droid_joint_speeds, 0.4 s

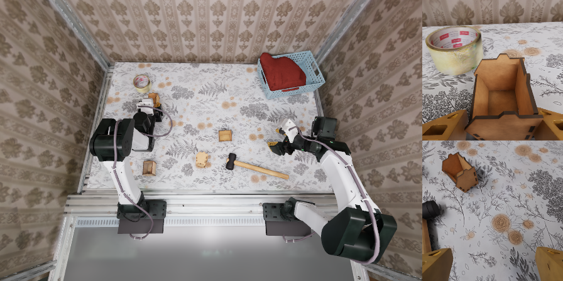R joints -10 73 45 -36 -44 -54, 289 -239 142, 42 62 -66, 82 -58 -2, 65. L joints -1 127 41 71 -3 0, 491 317 37, 96 6 -26, 5 -100 -1, 51. Camera 23 21 850, 33 0 -94, 2 -100 1

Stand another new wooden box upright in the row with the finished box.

[0.00, 0.00, 0.00, 0.00, 0.00, 0.00, 0.31, 0.00, 0.00, 0.00, 0.01, 0.01, 0.01, 0.57]
